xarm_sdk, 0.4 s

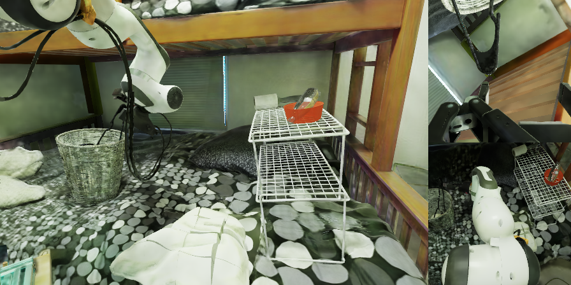R 437 538 424, -24 97 -11, -78 -12 62, 80. Camera 220 -480 544, 50 81 -30, 84 -54 -4
arm.set_servo_cartesian([437.4, 537.8, 424.3, 99.7, 51.0, -158.8])
arm.set_gripper_position(775)

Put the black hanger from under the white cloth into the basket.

arm.set_servo_cartesian([428.0, 536.8, 424.5, 101.1, 51.1, -156.9])
arm.set_gripper_position(769)
